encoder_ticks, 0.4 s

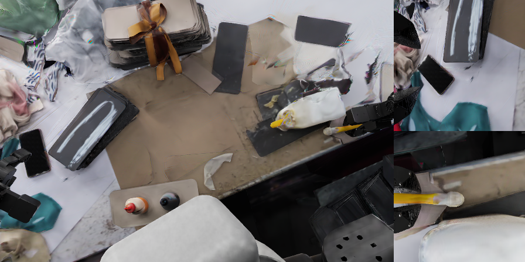R joints -56 -82 100 -60 -12 -25 46, 266 -617 26, 2 13 -99, 100 -9 0, 19. L joints -8 107 -30 -125 -22 -3 -46, 386 414 206, 32 5 -95, -65 74 -18, 65. Camera 174 -42 1023, 22 -6 -97, -26 -96 0
1415,1112,3182,1360,1914,1761,2569,19,1957,3266,1709,622,1801,2018,1524,65

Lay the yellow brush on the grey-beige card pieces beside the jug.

1424,1136,3185,1395,1909,1748,2562,35,1957,3266,1709,622,1801,2018,1524,65
